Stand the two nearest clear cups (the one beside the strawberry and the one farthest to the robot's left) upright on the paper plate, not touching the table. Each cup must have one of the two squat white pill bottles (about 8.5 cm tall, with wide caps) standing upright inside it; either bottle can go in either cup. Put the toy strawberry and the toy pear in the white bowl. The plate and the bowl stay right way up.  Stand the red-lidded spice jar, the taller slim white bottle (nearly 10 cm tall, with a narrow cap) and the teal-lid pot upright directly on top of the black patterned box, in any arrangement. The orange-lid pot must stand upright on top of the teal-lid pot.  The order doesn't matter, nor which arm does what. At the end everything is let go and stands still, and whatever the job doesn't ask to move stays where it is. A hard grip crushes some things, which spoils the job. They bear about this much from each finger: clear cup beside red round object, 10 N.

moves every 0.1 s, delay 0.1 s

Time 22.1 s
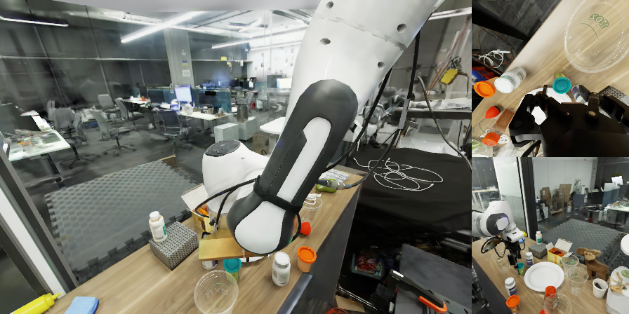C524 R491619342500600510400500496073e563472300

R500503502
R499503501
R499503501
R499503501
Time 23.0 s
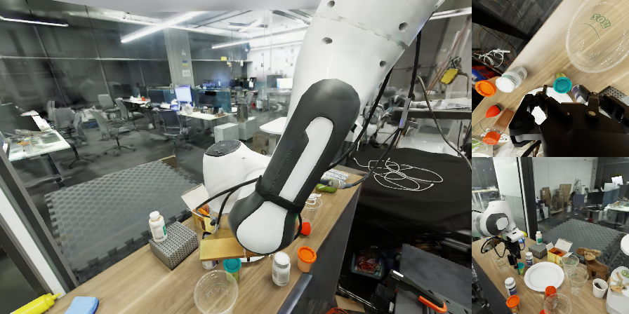C524 R492620342500599510400501495073e563471300

R498501501
R497500502
R497500502
R498500501
hold
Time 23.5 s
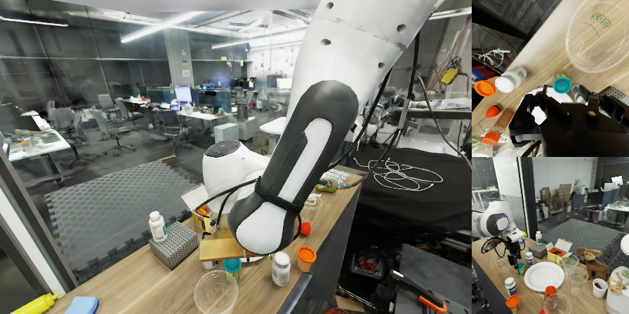C524 R491620343500599510400500495073e563472300

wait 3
R498507501
R496515503
R496521503
R497525504
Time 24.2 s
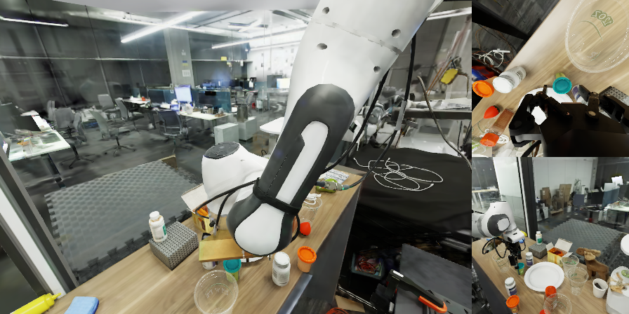C524 R491621343501600510400501496073e562473301

R496519503
R496512503
R496505503
R497501503
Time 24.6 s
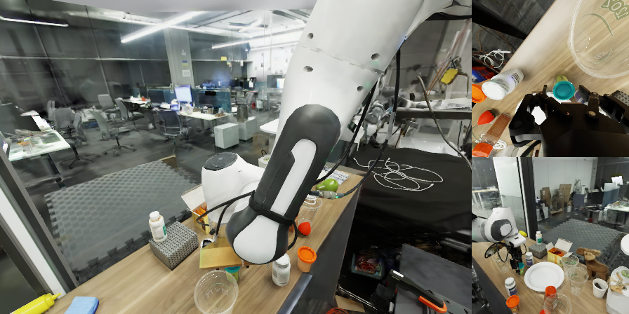C524 R491627343502600509400502496073e559476302

R497499502
R499499501
R500500500500500501460
R501500500500500501460
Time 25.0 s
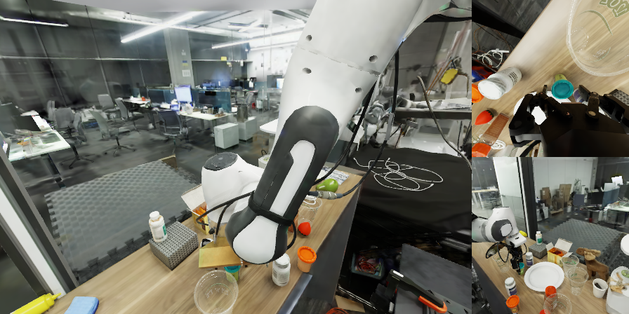C524 R490627344500600510400501495071e559477303

R501500499500500501460
R502500499500500500460
R502501498500500500460
R503501498500500500460
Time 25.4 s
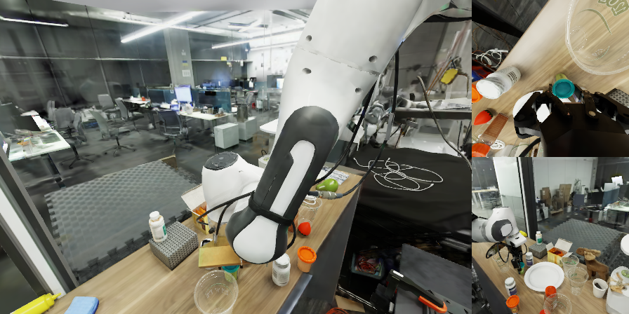C524 R489627344500599510400500495051e559477303

R502491498500500500460
R502482497500500500460
R500464497500499500490
R498447497499497500490
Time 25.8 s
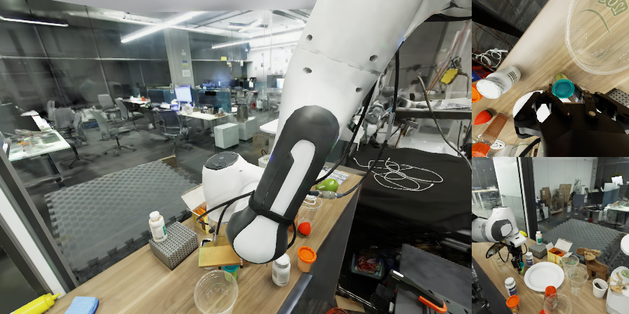C524 R489626345499599510400499495051e560475302

R491434496499495499490
R486428494499493498490
R480435495498493498490
R473445498498492498490
